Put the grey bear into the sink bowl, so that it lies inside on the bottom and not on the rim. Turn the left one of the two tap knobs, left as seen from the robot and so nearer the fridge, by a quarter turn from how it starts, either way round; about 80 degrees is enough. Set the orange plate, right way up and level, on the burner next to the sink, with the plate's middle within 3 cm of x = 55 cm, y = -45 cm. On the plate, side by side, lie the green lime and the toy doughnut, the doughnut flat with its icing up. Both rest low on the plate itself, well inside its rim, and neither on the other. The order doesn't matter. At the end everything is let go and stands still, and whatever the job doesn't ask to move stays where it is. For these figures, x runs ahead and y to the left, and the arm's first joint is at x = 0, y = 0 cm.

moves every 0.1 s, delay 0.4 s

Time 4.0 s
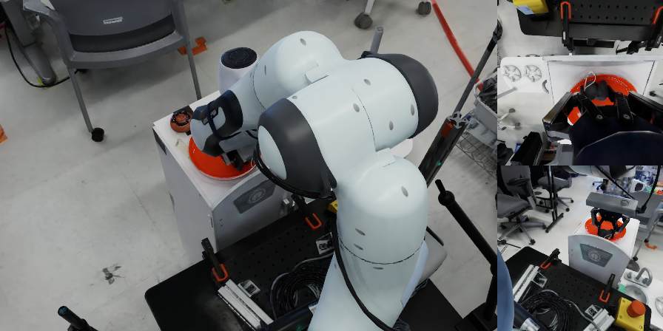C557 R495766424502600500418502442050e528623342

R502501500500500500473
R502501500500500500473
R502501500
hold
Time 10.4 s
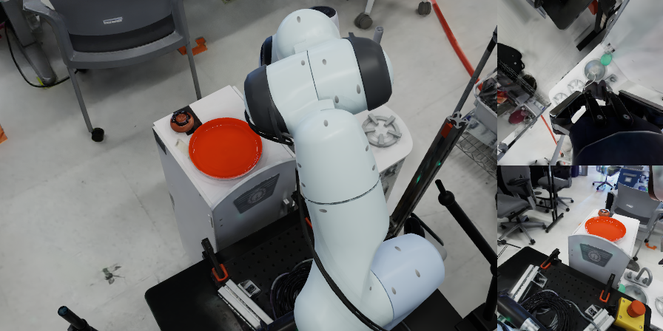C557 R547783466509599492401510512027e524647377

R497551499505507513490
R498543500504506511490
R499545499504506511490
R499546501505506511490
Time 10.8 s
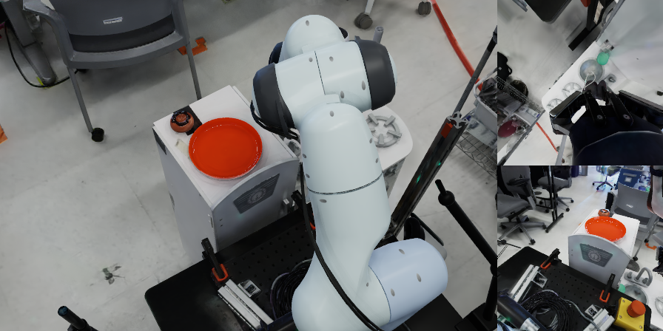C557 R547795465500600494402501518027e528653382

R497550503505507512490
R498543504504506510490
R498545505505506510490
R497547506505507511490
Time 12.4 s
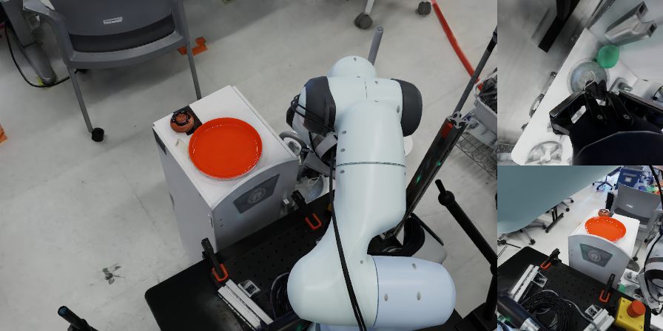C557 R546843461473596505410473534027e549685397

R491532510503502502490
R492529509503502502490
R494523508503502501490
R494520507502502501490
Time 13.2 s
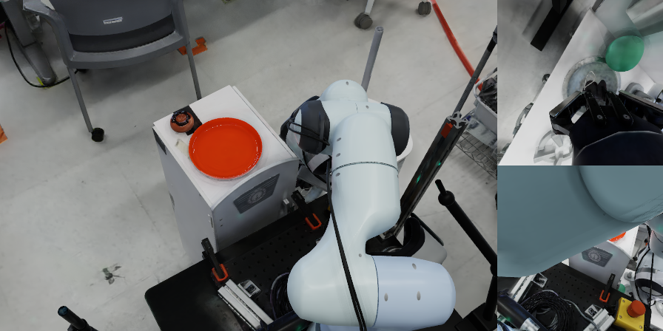C557 R542860462472596506410471534027e548702398

R495517504501503501490
R495515504501503501490
R496512504501503501490
R497509503501503501490
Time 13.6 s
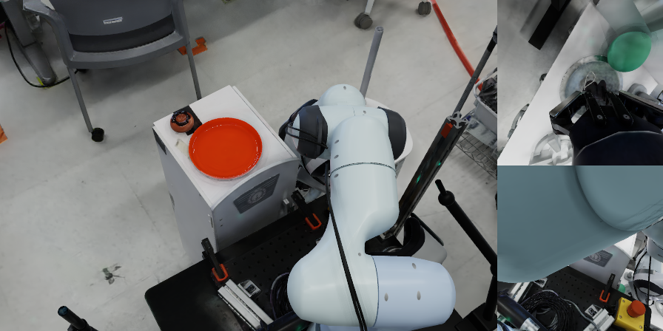C557 R541863463472596507410471533027e547706398

R498507503501503501490
R498506502501503501490
R498506502501503501490
R498504501
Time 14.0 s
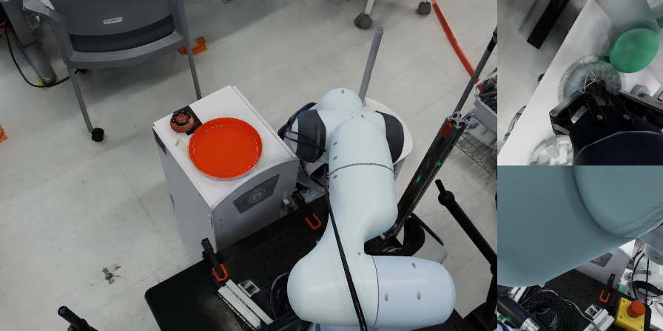C557 R541865464472596507410471533027e547708398

R499502501
hold
hold
R501498501
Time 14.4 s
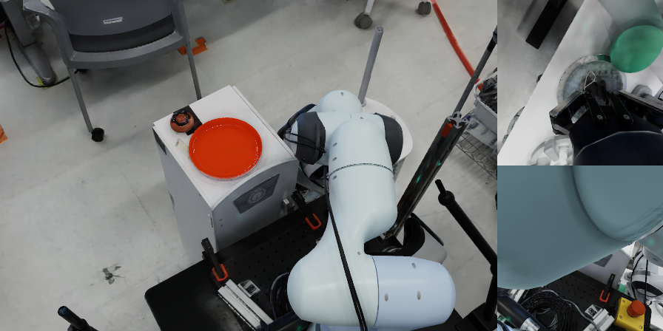C557 R540867464472596508411471534027e547710398

hold
hold
hold
hold
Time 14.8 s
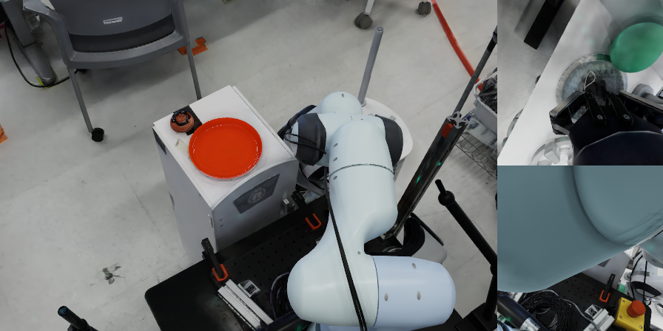C557 R540867464471595509411470536027e547711397

hold
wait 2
R500499499500499500537
R500499499499499500537
R500499499499500500536
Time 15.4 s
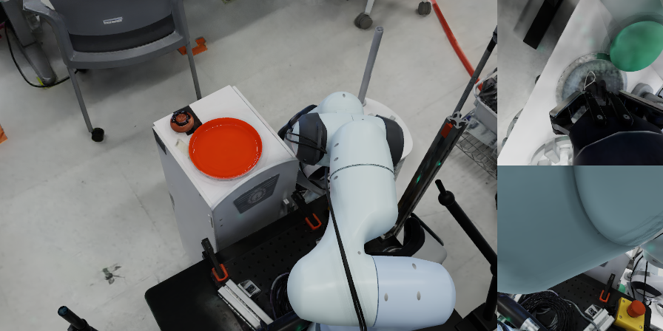C557 R540867465471595509412470536027e548711397

R500499499499500500527
R500499499499500500518
R500499499499500500508
hold
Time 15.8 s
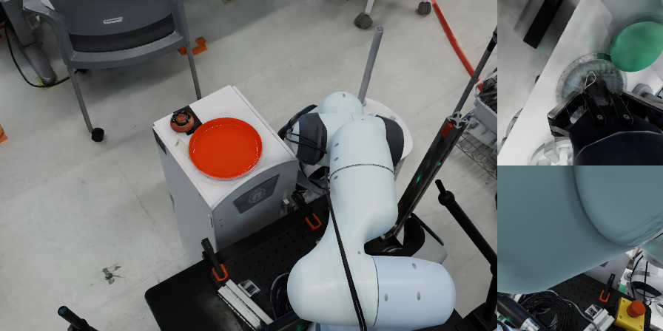C557 R540867465471595509411470535041e548711397

hold
hold
hold
hold
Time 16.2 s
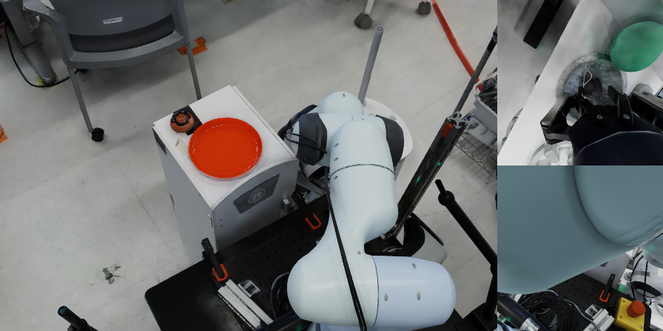C557 R540867465471595509411470535063e548711397

hold
hold
R506477498
R513454495
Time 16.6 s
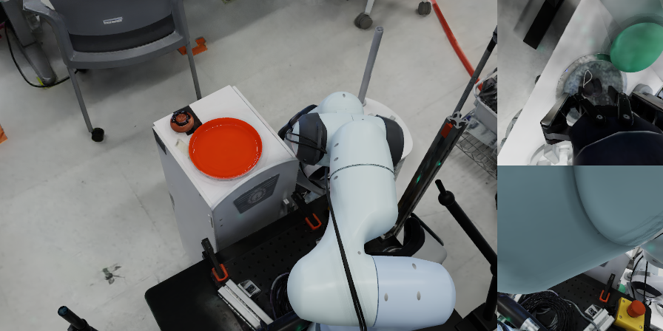C557 R540867464471595509411470535063e548710397

R513433494
R511418493
R496413492497499505500
R483414490493498509500
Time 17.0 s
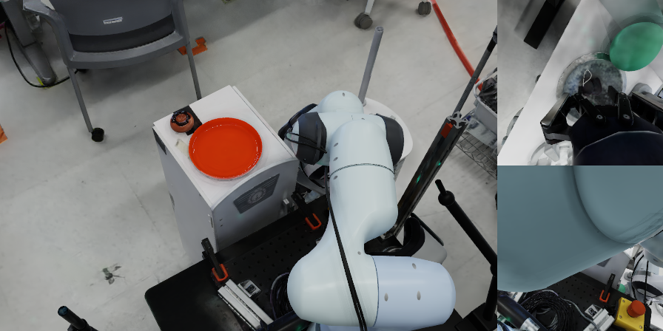C557 R541866465471595508411470535063e548708398

R469420492489498512500
R462427495488497513500
R460431499487497513500
R460435502487496513500
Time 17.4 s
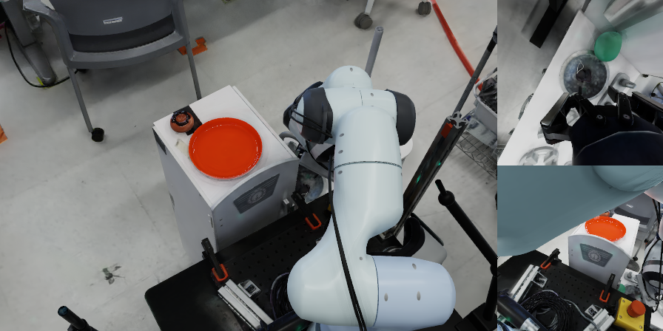C557 R542845467470595508412469535063e548690398

R467434507487496512500
R473433513488496512500
R482432519494492505500
R489432522500488499500
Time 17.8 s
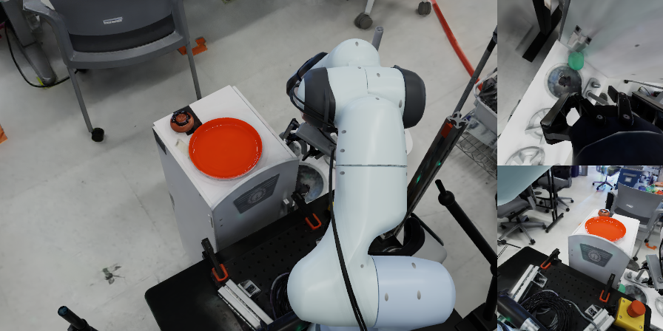C557 R530822468455589496417459538063e548674395

R496431524505484494500
R499430525507483492500
R503429526508482491500
R507430526509482490500
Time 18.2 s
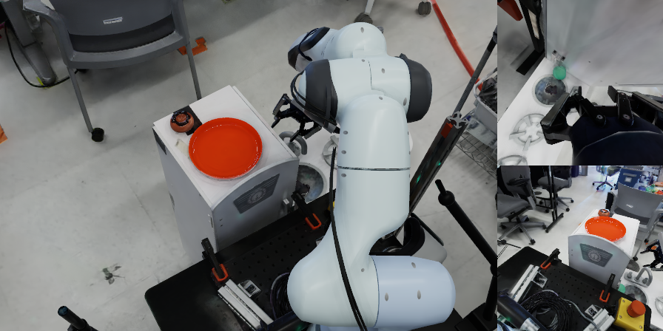C557 R521800471446583485420454538063e547667392

R510431527509482490500
R511431527509482490500
R503432523509481491500
R495432520509480491500
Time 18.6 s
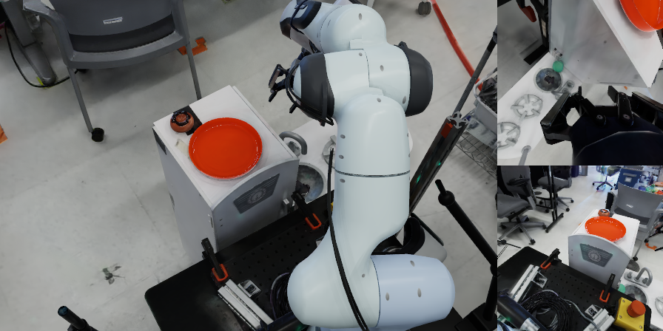C557 R520778478454587482412458521063e544658388

R482448509508481492500
R473464499508483493500
R468477492507484493500
R478490491505488495500
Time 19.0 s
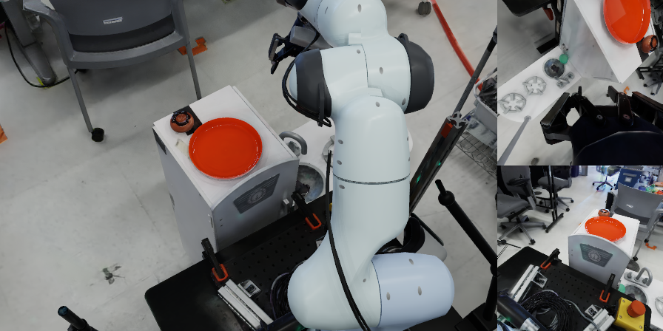C557 R521755485465592482406465503063e542652384

R478497487505488495508
R477502484506488495508
R472504481508487494506
R476503485508489495500
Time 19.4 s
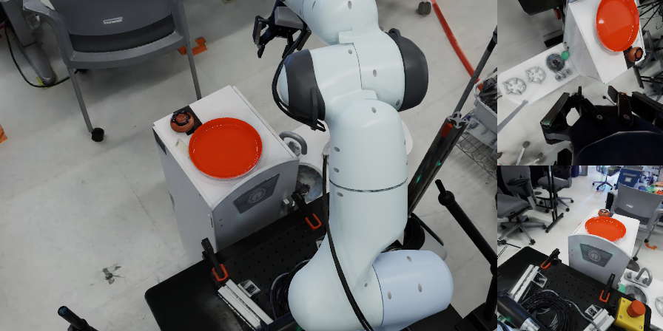C557 R511741485473595483405471487063e537647380

R473503483508488496505
R472502482508488496505
R469503480508487495505
R475503484508489496500
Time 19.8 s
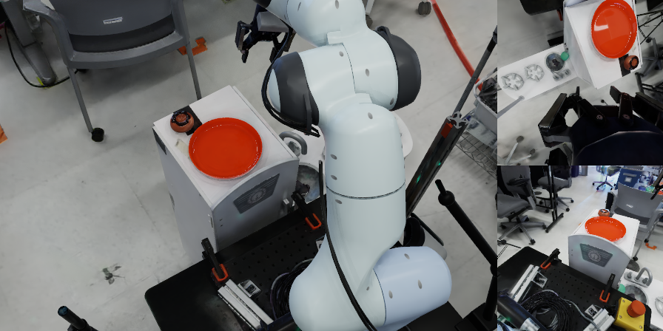C557 R502741479479596483405476478071e533644376

R472502483508488496500
R470502483508488496500
R465502481508488495500
R471502485507490496500
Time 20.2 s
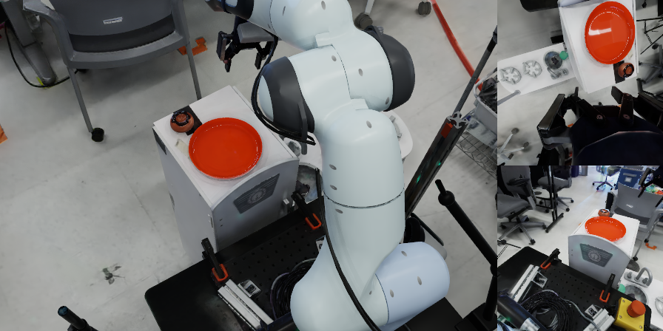C557 R493741473485598486407481468076e529640371

R469502484508490496509
R467502484508489496509
R463502482508488496507
R469501486507490497500
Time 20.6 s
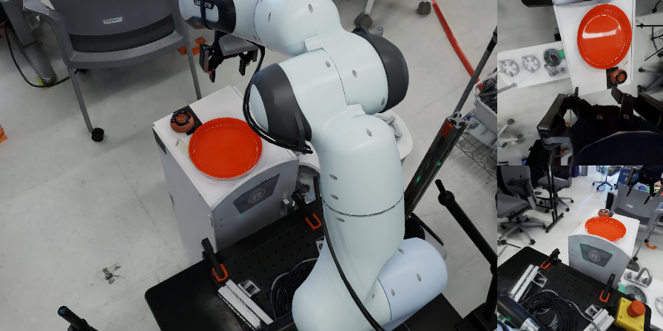C557 R483742467491599489410487458076e526637366

R468505486507491498500
R468509486507491498500
R466512485507491497500
R471510488507492498500
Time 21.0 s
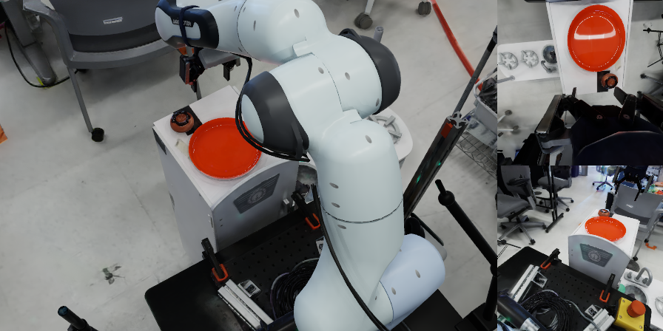C557 R474742460496600492414493449085e523635362

R477515493506494499500
R485518498504496500500
R490521502504497501500
R491521504503498501500
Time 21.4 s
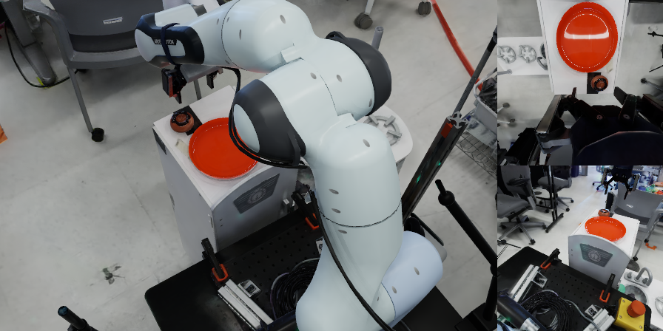C557 R465745454500600495418497443085e520634360

R490521506503498501500
R488519506503498501500
R487517506504497501500
R487516506504497501500
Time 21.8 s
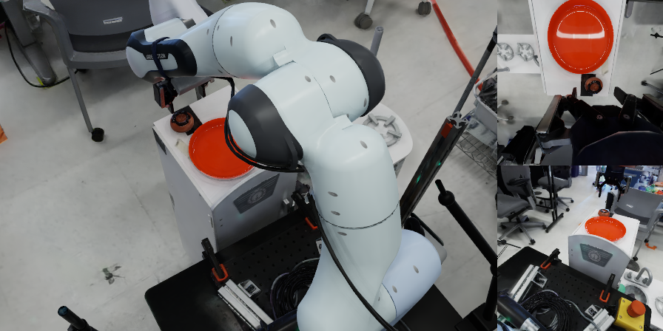C557 R461748451501600497419499441085e518634359

R488515506503497501500
R489515506503498501500
R490512507503498501500
R490510508503498501500
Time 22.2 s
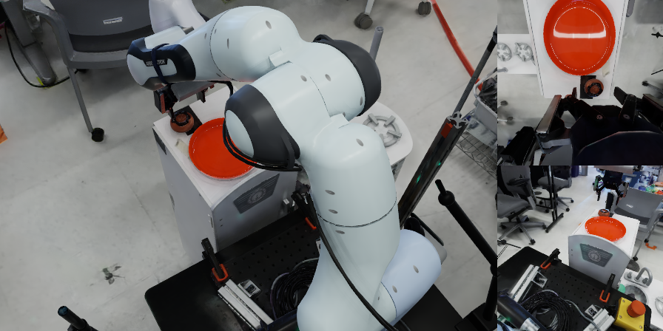C557 R460752450501600497419499441085e517635360

R490508508503498501500
R490506508503497501500
R490506508503497501500
R490506508503497501500
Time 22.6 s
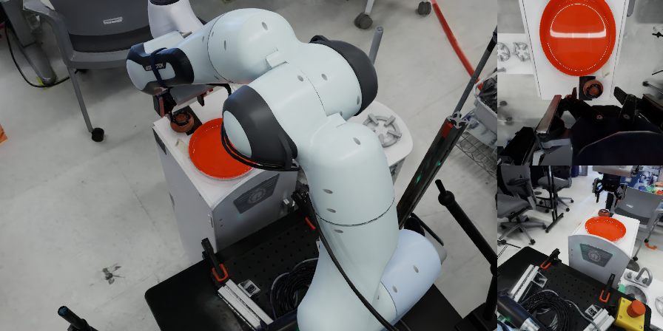C557 R460755450501600497419499441085e516636360

R492506507503498501500
R495504506
R498502505
R500499504
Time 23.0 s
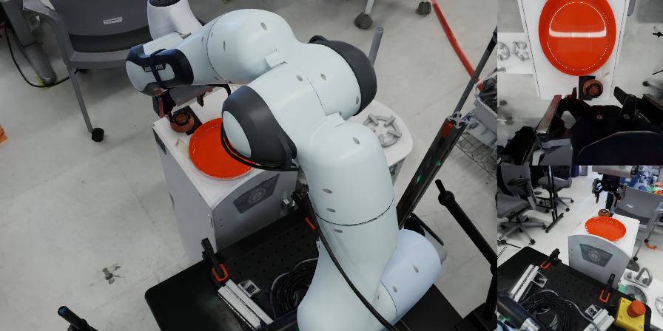C557 R459755450501600498419499441085e516636361

R501498503
R500498502
hold
hold
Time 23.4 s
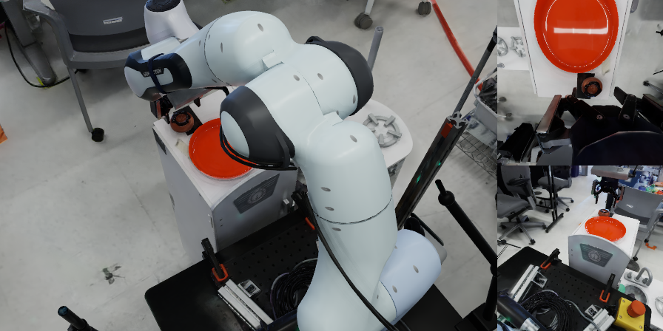C557 R457757451500600500420500439085e515637361

hold
hold
hold
hold
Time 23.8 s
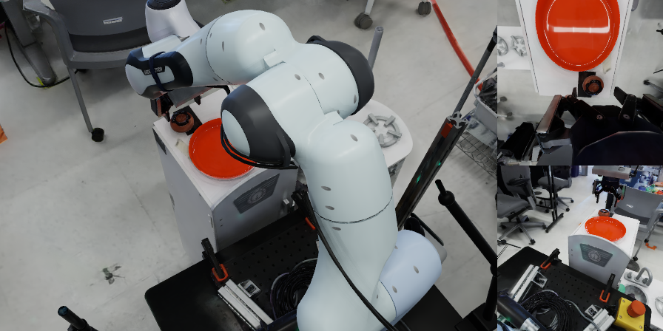C557 R457756452500600500420500440085e515638362

hold
R498509501
R495517504
R494522505
R493523505
R494522505
R495519505
R496518504
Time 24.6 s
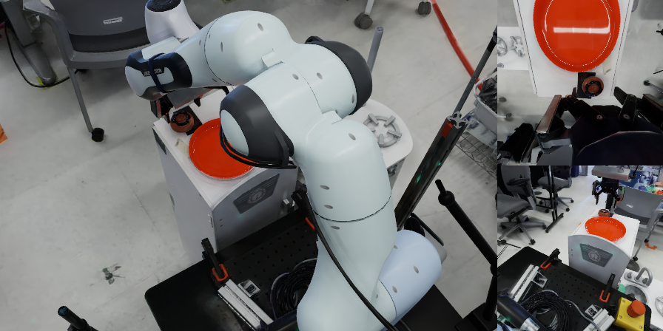C557 R457759452500600499420500440085e515639363

R496517503
R496512503
R496507503
R497502503501500501460
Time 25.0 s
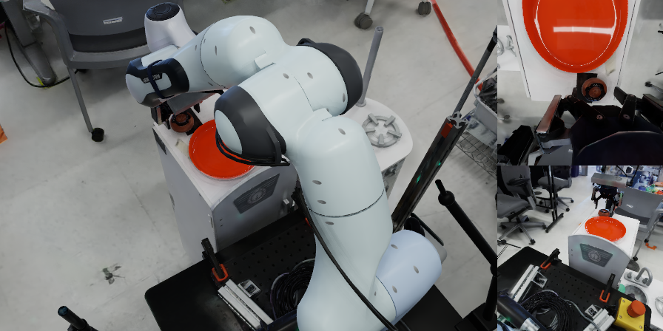C557 R456765452501600499420500440085e513642365

R497499503501500501460
R497499502501500501460
R498500501501500501460
R498501500501500501460
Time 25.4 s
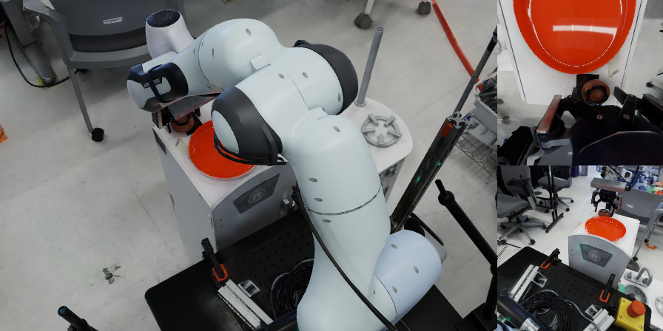C557 R456769453501600499420500440084e512644367

R499501499500500501460
R500501498500500500460
R500501498500500500460
R500501498
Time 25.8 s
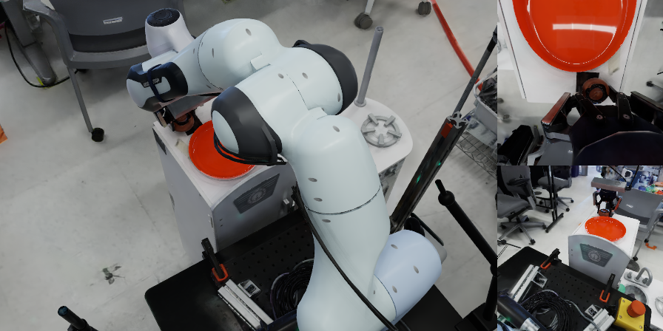C557 R456769454501600500420500440060e512644367

R500501498
R501501498
R501501498
R502486498
R502472498
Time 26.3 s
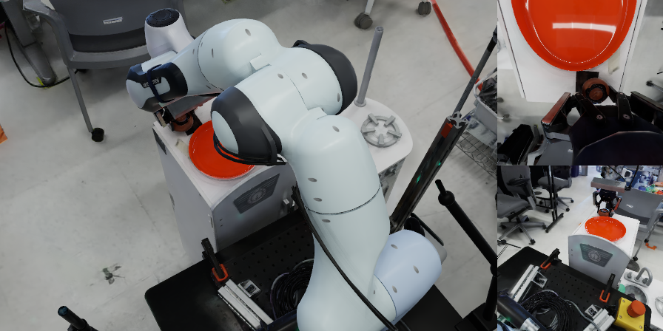C557 R455769454500600500420500439060e512644367

R505458494
R509447490
R510455489
R510468488
R510482489
R509491491
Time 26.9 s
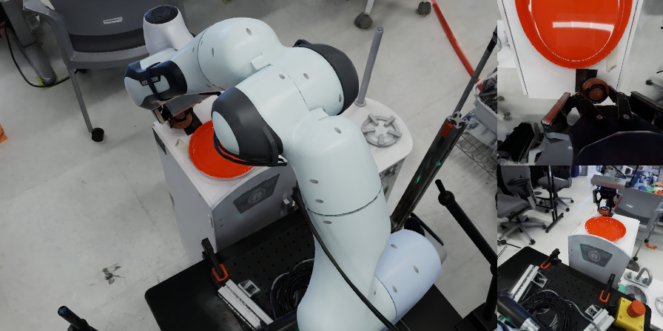C557 R454764454500600501421500439060e512642365

R508494493
R506493494
R505491495
R503492496
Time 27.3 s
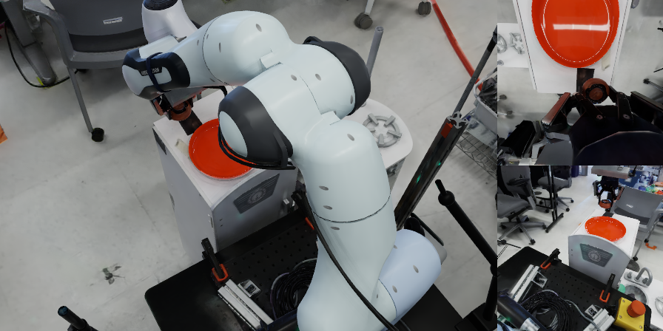C557 R455756453499600502420500439060e515638362

R502494498
R501498499
hold
R500502500
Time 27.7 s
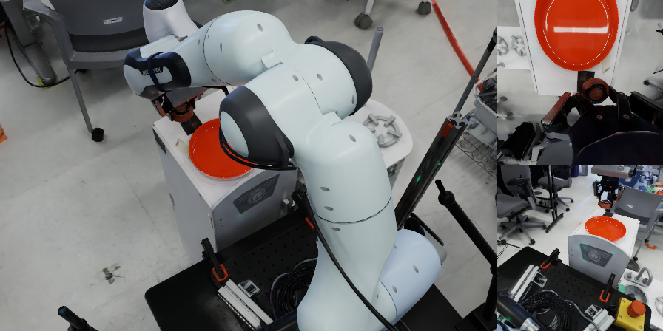C557 R457756452500600500420500440060e515637361

R499502501
R499502502
R499501502
R499501502
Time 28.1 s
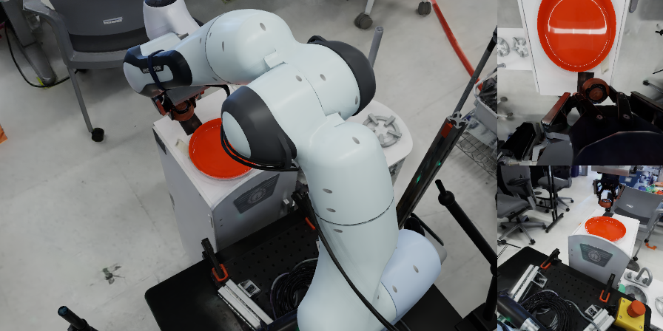C557 R457754451500600500420500440060e516636360

R499501502
R499501502
R499501502
R508500491500503501490
R518498479500507501490
R526497469500510500490
R532494462501512500490
R533491457502513501490
R533490455502513501490
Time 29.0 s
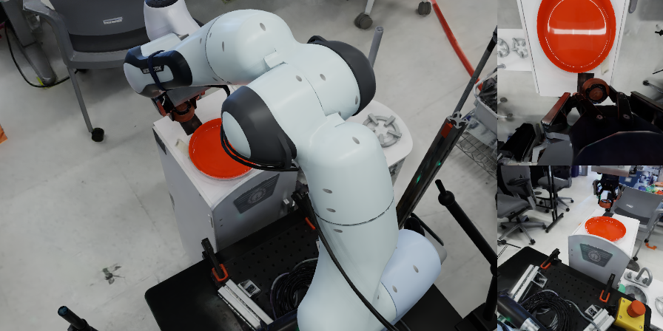C557 R458755450500600499420500441060e516636360

R531500458502510501490
R526509464502507501490
R521515471502505501490
R514513480502504501490
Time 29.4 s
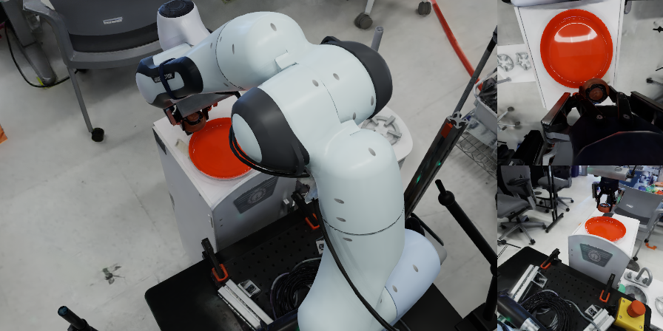C557 R466755442501600498414500449060e520631355

R508513488502503501490
R503511493
R501511496
R500511498
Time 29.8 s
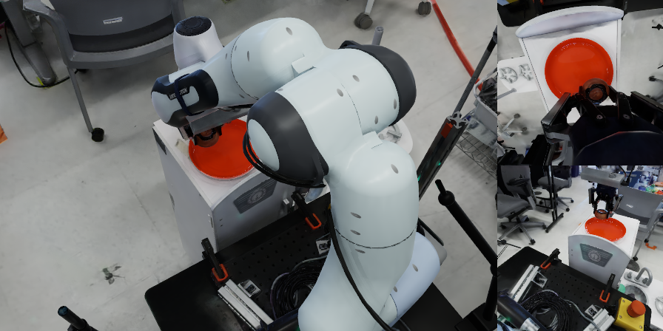C557 R474758432501600498411500455060e524627349

R499509499
R498510500
R497511501
R497512502
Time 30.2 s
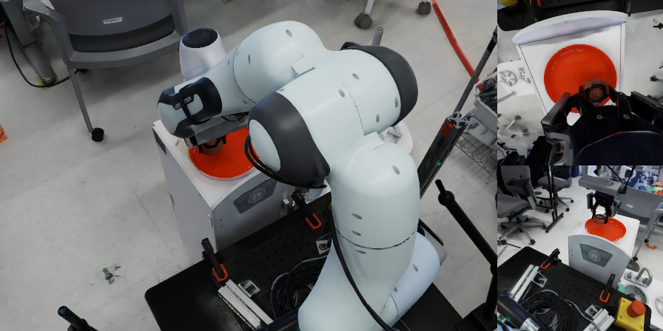C557 R476762430500600499410500456060e525626349

R497514502
R497512502
R497509502
R497506502
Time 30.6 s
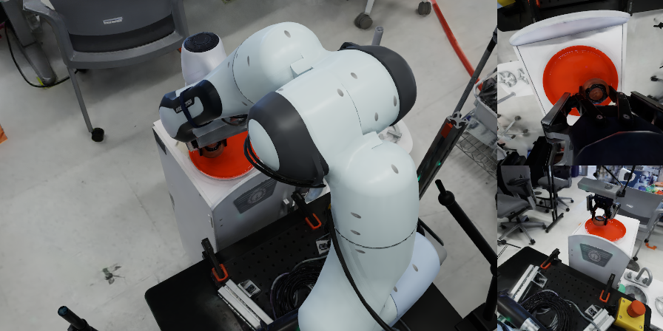C557 R476763429500600499410499457060e524627349

R497504502
R497503501
R498502501
hold
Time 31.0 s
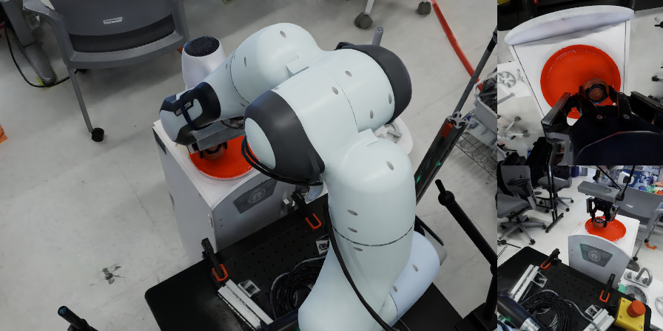C557 R476766429500600499410500457060e523627350

hold
hold
hold
R499499500500500500515
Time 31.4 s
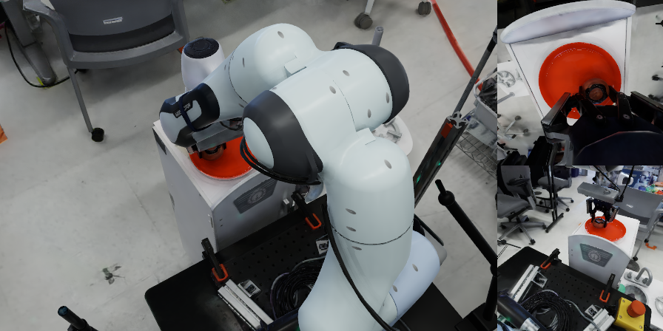C557 R475767430500600500410500457060e523628351

R499499500500500500515
R499499500500500500515
R499499500500499500509
hold
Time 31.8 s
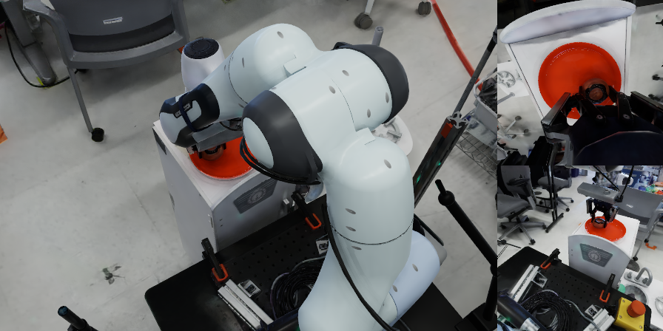C557 R475767430500600500410500457060e523628351

hold
hold
hold
hold
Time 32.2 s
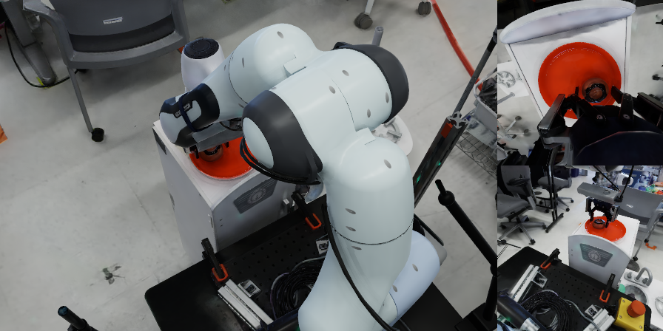C557 R475767430500600500410500457075e523628351

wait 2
R503475501
R505452501
R520450504497502502489
R536457505494504504489
R547471506492506505492
R552489507490508508486
R551501506489509509486
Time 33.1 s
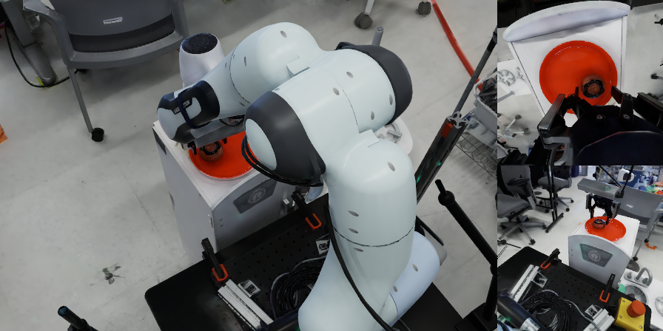C557 R474762431499600501410499457074e524627349

R546507504489508510486
R534507502491506508495
R527507502492505507486
R521507502492504506485
